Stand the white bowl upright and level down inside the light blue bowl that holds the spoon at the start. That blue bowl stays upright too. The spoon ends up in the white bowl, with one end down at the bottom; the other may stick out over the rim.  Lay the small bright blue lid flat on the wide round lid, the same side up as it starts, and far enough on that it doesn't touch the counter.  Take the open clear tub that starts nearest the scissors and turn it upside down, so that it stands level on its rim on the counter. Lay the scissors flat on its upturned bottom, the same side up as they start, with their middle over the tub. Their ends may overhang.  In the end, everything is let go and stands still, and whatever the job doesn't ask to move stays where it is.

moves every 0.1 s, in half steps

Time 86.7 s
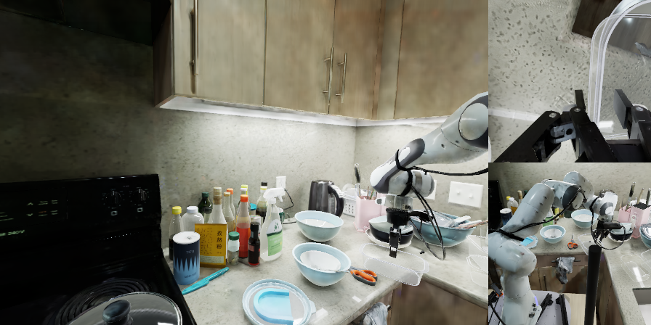C505 R649609447489598484439480423035e638491350

hold
hold
hold
hold
hold
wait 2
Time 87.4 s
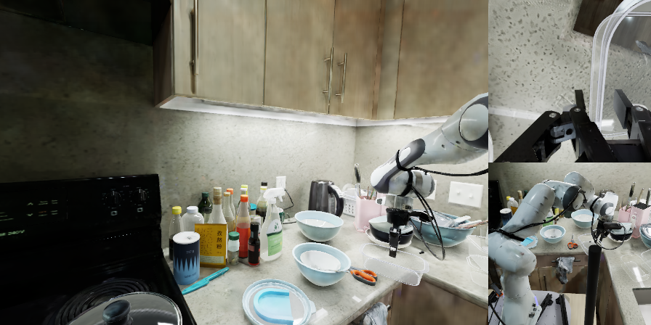C505 R649609447488598484439480423035e638491350

R499498497497498501465
R499498497497498501465
R499498497497500501469
R500498496497500501479
R500498496498500499489
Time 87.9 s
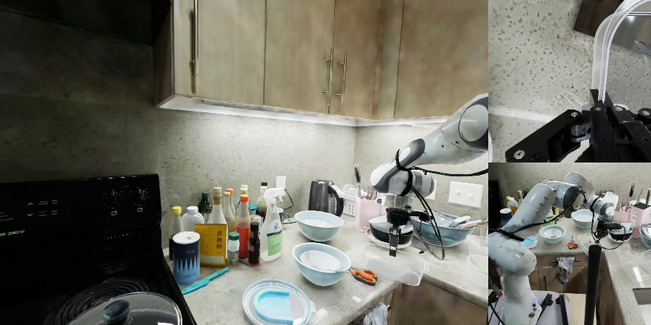C505 R649609447488598483439480423004e638491350

R501500498
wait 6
R499456502505502496496
R500414504511502490496
R496396507523504481496
R494392506531508472496
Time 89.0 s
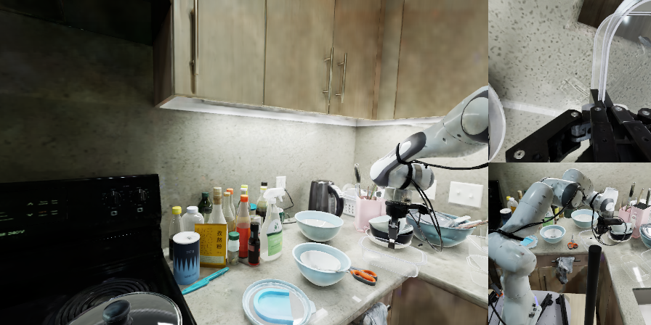C505 R649600451491599489439486422004e637487348

R490410496537510466496
R489430487539512463496
R492446483539512463496
R493452481539512463496
R494454482541512464496
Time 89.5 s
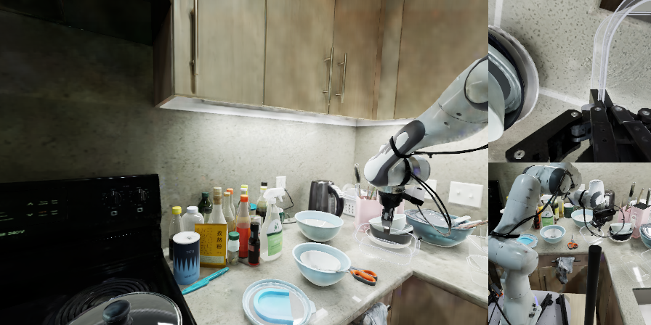C505 R647589455514598512435518426004e627474340

R494454487541510464496
R491456488543510465496
R487458490541510467496
R484462492542508470496
R483468494542508470496
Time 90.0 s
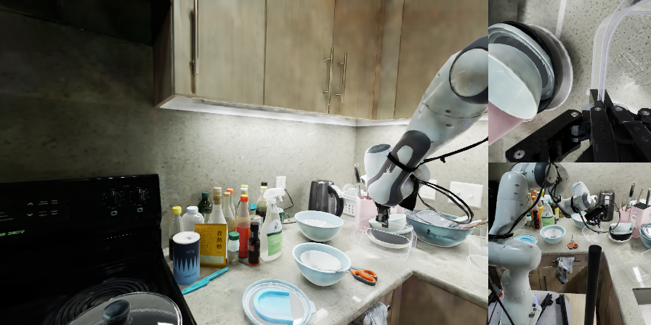C505 R646582458539586533440551438004e614470335

R482474498542506470496
R482482503539506470496
R480494509539506470496
R483502513540506468496
R486514515540504466496
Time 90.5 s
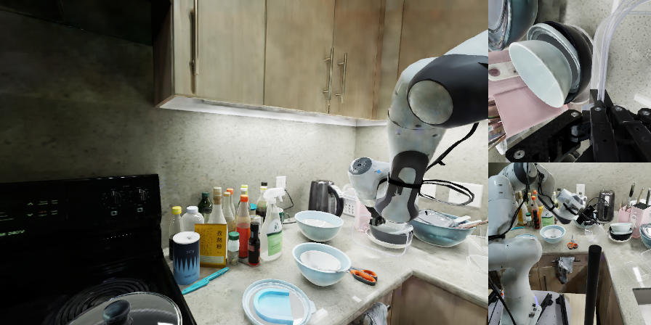C505 R644579458557568547450574454004e594475332

R488524516540504466496
R494528513532502470496
R499526513526498476496
R502520515519496484496
R508512514516496489496
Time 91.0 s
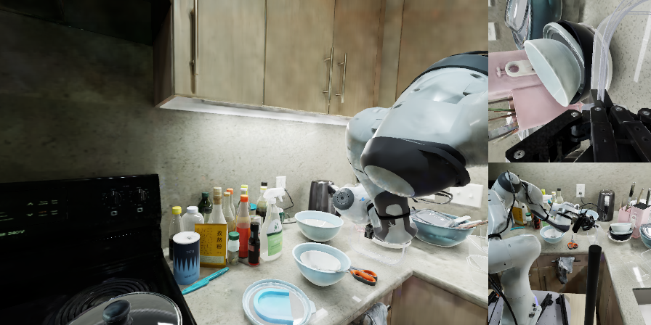C505 R642585459570545555466589470004e572497330

R507508511514498492496
R505508508513498494496
R501508506513498494496
R502504504510498495496
R501500503508498498496
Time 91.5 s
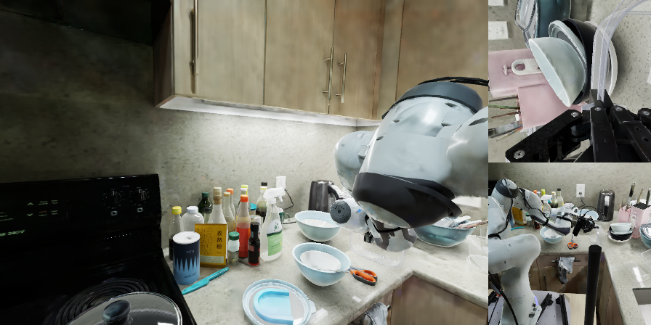C505 R642587461573538557471593475004e568506330

hold
R504500498
R505498496
R505498496
R503498495
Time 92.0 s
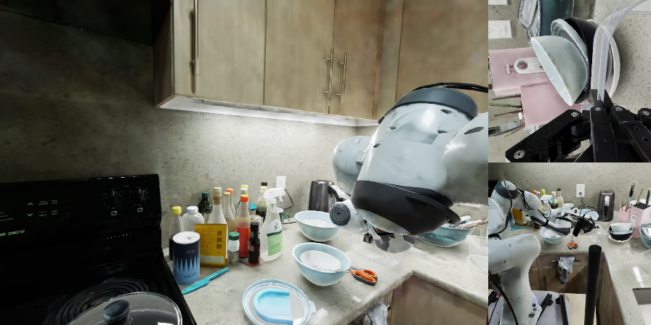C505 R642587461573536558472593477004e567508330

R503500495
R501500494
R501500494
R500500493
R499500494
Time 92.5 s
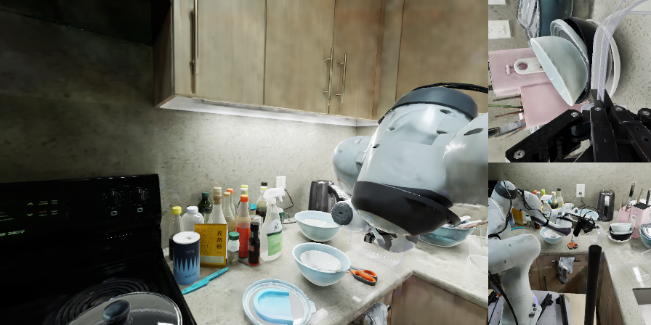C505 R643587461572537558471593477004e567508330

R499500497
R499500497
R500500500500500500526
R500500500500500500526
R500500500500500500524
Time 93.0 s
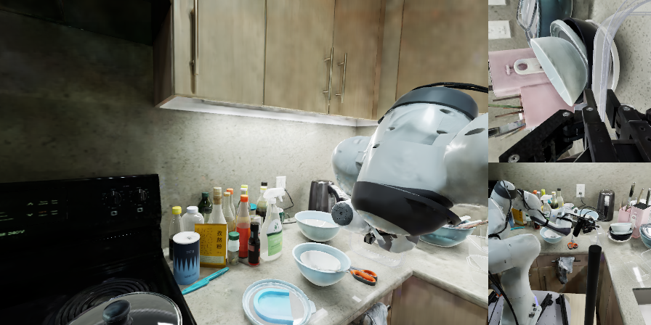C505 R642587460572537558471593477021e566508329

R500500500500500500514
R500500500500500500505
hold
hold
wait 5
R503504502490500513540
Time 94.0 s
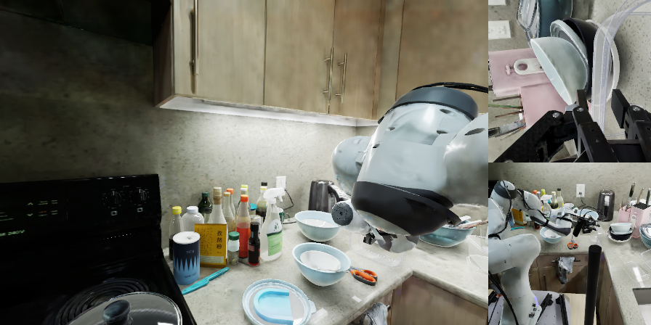C505 R642587460572537558471593477032e568506330

R506508506480500525540
R509512508471500536540
R510510511463500545540
R504500517461500549535
R496488518462498550526
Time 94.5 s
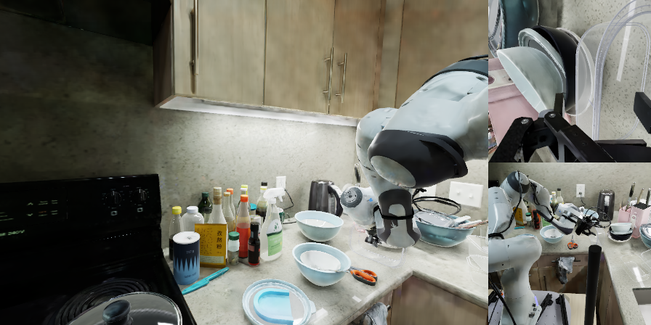C505 R646593460564559549454581463077e582493337

R490476517464498548517
R484472511465498546507
R482474506463496545500
R482478503462496543500
R486482501462496543500
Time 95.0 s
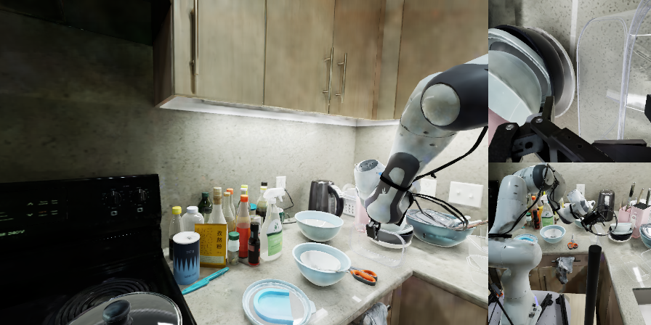C505 R645592461543584534433554449089e610478341

R487486502463496541500
R487488502463494541500
R486490503463494541500
R486492503464494544500
R486494508464494544500
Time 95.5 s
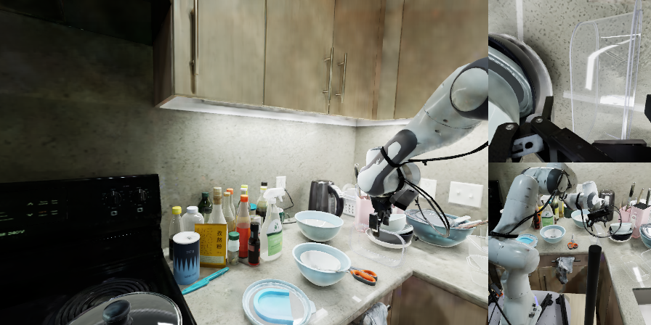C505 R645591459519597513423524441089e624477343

R488504512466494545500
R489512514466494545500
R488518516466494545500
R486520519467494546500
R488514523478494536500
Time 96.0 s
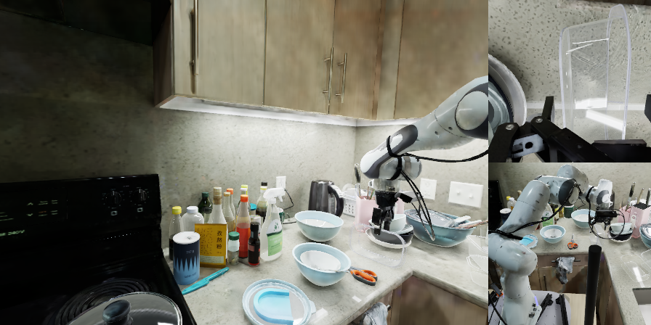C505 R644593457497600493421493440089e633486348

R492508525488494523500
R491500523496494514500
R488492516498494511500
R488488512498496511500
R491486506498496508500
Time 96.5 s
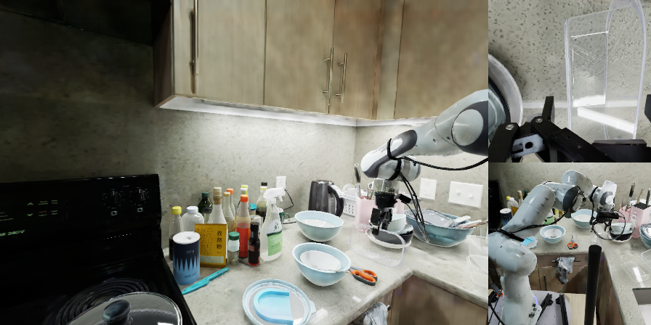C505 R643596460490599488422485439089e636494352

R498488508499496506500
R501492506
R501498503
hold
hold
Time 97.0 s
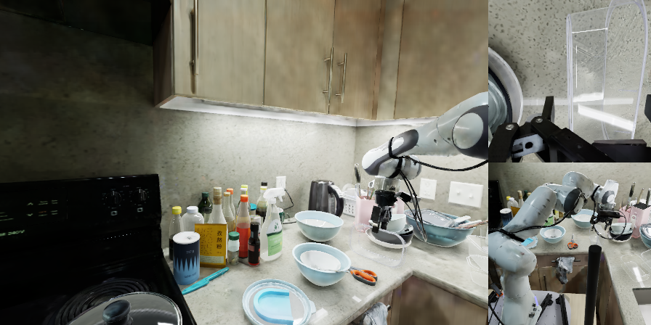C505 R643594461487598488423482438089e637496352

hold
hold
hold
hold
R501498498500500500460
R501498498500500500460
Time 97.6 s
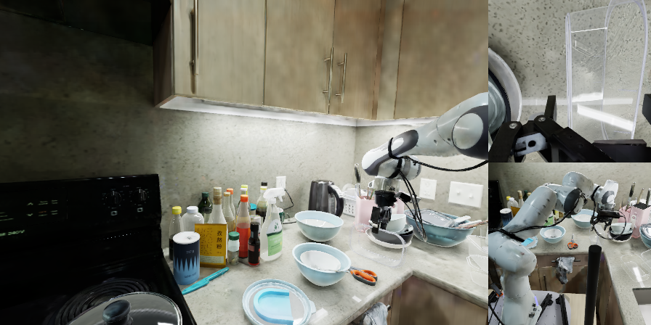C505 R643594461487598488424482438080e637496353

R501498498500500500460
R501498498500500500460
R501498498500500500460
R501500498500500500460
R501500498500500500460
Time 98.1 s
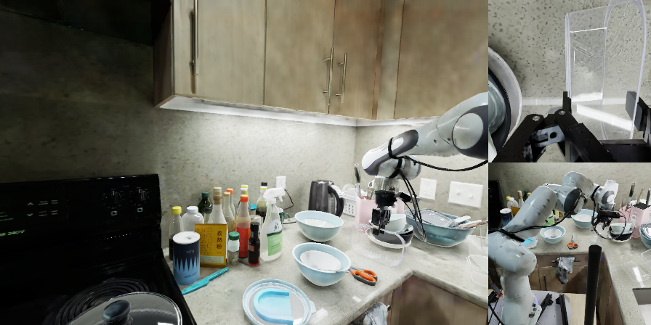C505 R643594461487598488424482438058e637495352

R501500498500500500460
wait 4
R498486496510500487490
R496472495519500477490
R494468491529500464490
R493466481532502456490
